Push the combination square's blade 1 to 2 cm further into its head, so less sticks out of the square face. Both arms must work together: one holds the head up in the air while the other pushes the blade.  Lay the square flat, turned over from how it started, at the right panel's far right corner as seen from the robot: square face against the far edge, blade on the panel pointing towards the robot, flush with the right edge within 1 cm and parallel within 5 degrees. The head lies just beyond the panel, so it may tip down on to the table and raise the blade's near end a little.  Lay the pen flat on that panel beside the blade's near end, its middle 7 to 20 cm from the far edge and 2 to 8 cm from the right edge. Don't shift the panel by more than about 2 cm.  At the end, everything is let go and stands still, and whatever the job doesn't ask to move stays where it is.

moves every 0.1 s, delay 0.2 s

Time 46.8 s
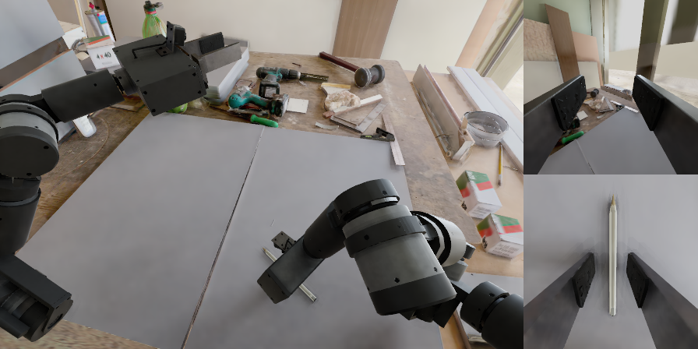C547 R507628304483597518574500568035e568598300 L482543366583492555556500417050e391602291 E495545

R500502500
R500502500
R500501500500500500466
R500500500501500500466
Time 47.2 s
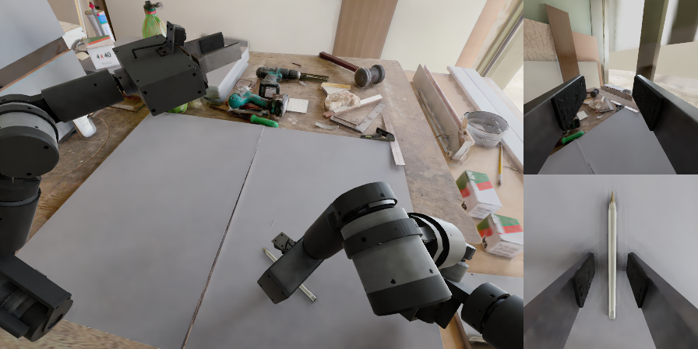C547 R507629304483597518574500568035e568598300 L482543366583492555556500417050e391602291 E495545

R500500500501500500490
R500500500500500500494
R500500500500500500494
R500500500500500500494
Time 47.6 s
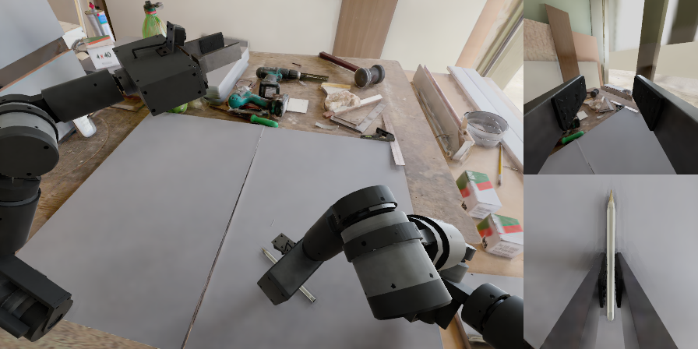C547 R507629304483597518573500568007e568598300 L482543366583492555556500417050e391602291 E495545

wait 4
R500492500
R500486500
R509482509500504500494
R519481518500507500494
R532489529500512500494
R540498537500516500494
